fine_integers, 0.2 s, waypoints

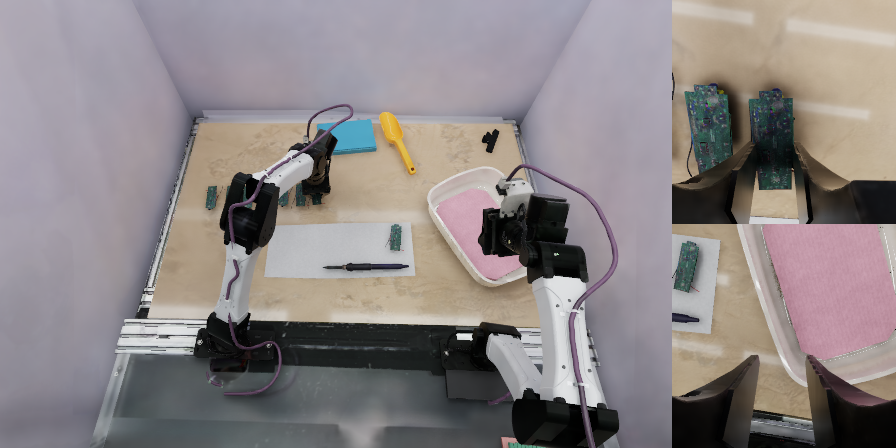R 229 -296 212, 68 13 -72, 19 -98 0, 39. L 457 135 21, 37 8 -93, 15 -99 -3, 29. Camera -163 24 977, 47 4 -88, 5 -100 -2
22894,-29630,21173,-28381,-2657,-11396,3929,45730,13480,2087,-30229,-2132,-5921,2858

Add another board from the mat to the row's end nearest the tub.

22911,-29632,21196,-28272,-2853,-11422,3960,46298,12855,2625,-30418,-1614,-6557,1434
